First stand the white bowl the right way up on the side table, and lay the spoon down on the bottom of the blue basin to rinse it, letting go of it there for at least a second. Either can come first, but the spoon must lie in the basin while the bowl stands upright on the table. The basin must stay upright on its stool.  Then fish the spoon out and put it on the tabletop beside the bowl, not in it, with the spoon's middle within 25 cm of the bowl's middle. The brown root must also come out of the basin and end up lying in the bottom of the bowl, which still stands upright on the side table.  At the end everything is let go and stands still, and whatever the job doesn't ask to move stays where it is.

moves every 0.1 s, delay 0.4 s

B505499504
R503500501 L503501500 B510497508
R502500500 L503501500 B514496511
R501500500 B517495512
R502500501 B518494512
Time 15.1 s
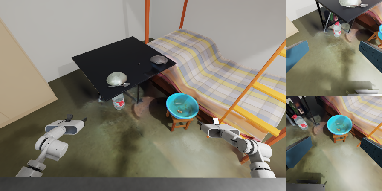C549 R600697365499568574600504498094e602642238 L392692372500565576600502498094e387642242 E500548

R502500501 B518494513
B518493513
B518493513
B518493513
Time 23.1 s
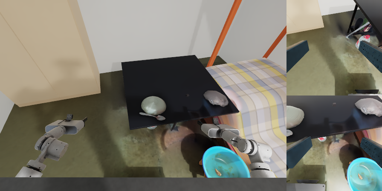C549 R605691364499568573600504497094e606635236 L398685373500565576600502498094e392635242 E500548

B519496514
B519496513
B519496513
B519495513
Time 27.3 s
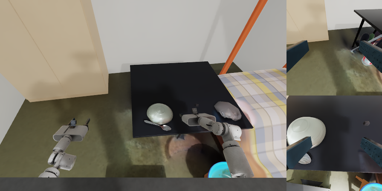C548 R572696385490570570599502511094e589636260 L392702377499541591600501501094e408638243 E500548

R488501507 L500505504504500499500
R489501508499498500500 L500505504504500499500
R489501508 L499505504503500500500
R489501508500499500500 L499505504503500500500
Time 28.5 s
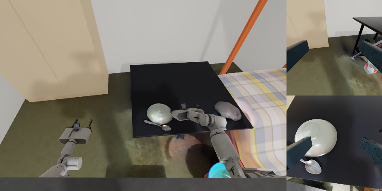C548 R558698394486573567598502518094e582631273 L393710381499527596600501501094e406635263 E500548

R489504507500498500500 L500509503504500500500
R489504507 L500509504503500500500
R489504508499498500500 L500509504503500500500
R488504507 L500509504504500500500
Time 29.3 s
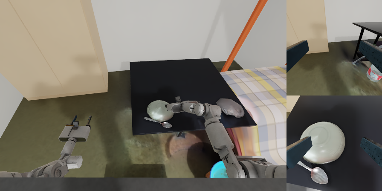C548 R551687400484574566597501522094e579624280 L395703387501516599600501499094e403632272 E500548

R489505507500498500500 L499509504504500500500
R494503504 L500506503
R494503504499499499500 L500507502502500500500
R492503505499498499500 L499506503
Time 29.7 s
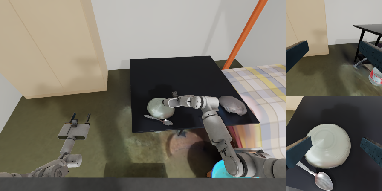C549 R544680403482574564596501527094e577620285 L392697387499511599600502501094e403631270 E500548

R493504504e506503508 L500507503502500500500
R494503504e506507508 L499503504e495508509
R495503504500498500500 L499506503502500500500
R495503503 L500506502502500500500
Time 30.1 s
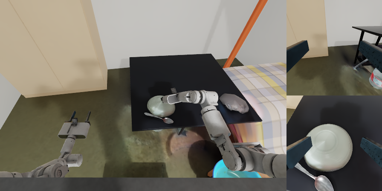C549 R541678404481575563596500529094e576620287 L394698387500509600600501500094e402633271 E500548

R495504503 L500505502502500500500
R496503503499499499500 L500504502
R496503503 L500505502501500500500
R496501503e504503506 L499504502502500500500
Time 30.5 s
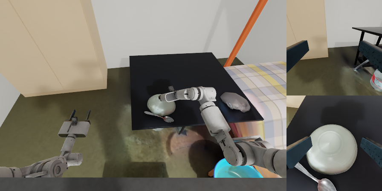C548 R540675407480575562595501530094e579617292 L396694391500505600600501500094e403631277 E500548

R496502502500499500500e505506505 L499504501
R496501502 L500504501501500500500
R498501502 L500503501
R498502502 L500503501
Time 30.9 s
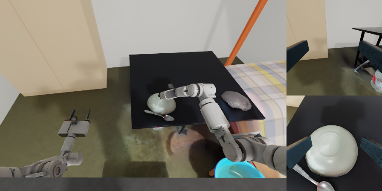C549 R538676406479576562595500531094e578620292 L396697389500502600600501500094e403635275 E500548

R498501502500499500500 L500502501501500500500
R498502501 L500502501
R498502501 L500503501
R498501501e505502505 L500502501501500500500
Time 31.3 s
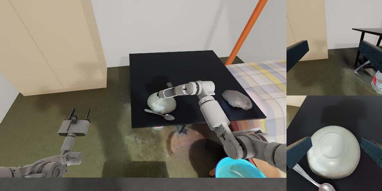C548 R538668408479576561595500532094e579611295 L396688391500502600600501500094e403628277 E500548

R498502501e506502505 L499503501
R498502502500499500500 L499503501
R498501502 L500502501502500500500
R498501501 L500503501e496509499
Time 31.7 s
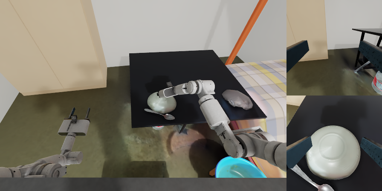C548 R538667406478576561594500533094e581612293 L397689389500500600600501500094e403629275 E500548

R498503501499499500500 L500504501e495504500
R498501501 L500502501
R499501501 L499502501
L499502500e496504500
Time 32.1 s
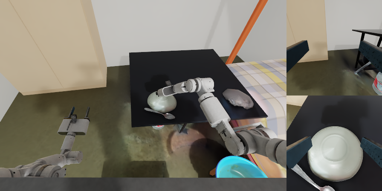C548 R534668406479576561594500533094e577611294 L394689390501499600600501499094e398630276 E500548

hold
hold
hold
R499506501
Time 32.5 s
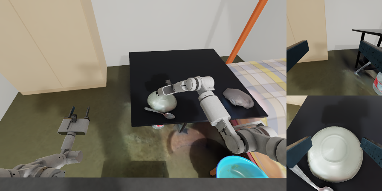C548 R534666407478577560594500534094e577610295 L394688391501499600600501499094e398630276 E500548

R498512501
R497514500
R497513501
R498512501
R499511500
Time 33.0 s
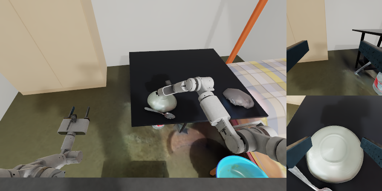C548 R534669407479577560594500533094e577609295 L393688391501499600600501499094e398630276 E500548

R500511500
R500511500
R500506500500500500460
R499501500500500500460
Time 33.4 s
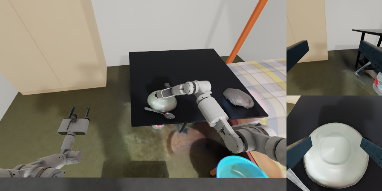C548 R533674407478577560594500533094e576609295 L393688391501499600600501499094e398630276 E500548

R500500501500500500460
R500501501500500500460e505500502
R500501500500500500460
R501500500500500500460
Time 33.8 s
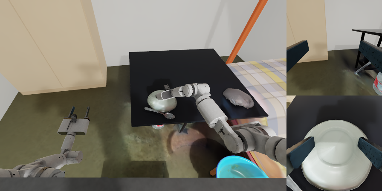C548 R533676407478577560594500534081e576609295 L393688391501499600600501499094e398630276 E500548

R500495500
R500489500
R500488499
R501487499
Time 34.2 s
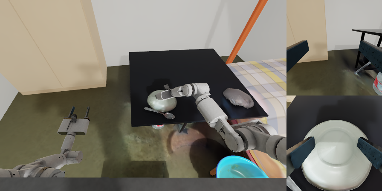C548 R532676407478577560594500534081e576608295 L393688391501499600600501499094e398630276 E500548

R502487499
R503489499
R507494497
R511498494
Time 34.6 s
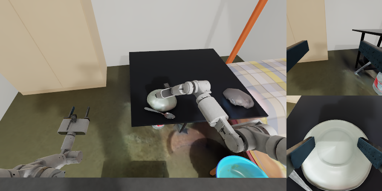C548 R532671406478577560594501534081e577609295 L393688391501499600600501499094e398630276 E500548

R512500494
R511501494
R511501494
R511501493
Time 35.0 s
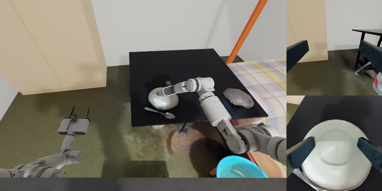C548 R535668405478577560594501533081e579611294 L393688391501499600600501499094e398630276 E500548

R511501493
R511501494
R511501493
R511501493
